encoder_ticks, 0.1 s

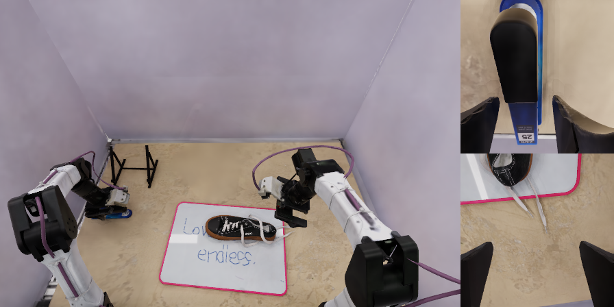R joints 10 93 79 -66 -17 -70, 308 -231 148, 9 32 -94, 99 -16 4, 89. L joints 22 122 91 -64 14 110, 367 443 35, 1 -26 -97, -100 -4 0, 55. Camera -60 -42 876, 65 1 -76, 1 -100 -1
2159,3109,2949,1293,1849,1247,89,2294,3432,3082,1323,2207,3300,55

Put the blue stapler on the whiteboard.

2135,3085,2956,1241,1811,1215,89,2292,3434,3078,1325,2206,3297,55
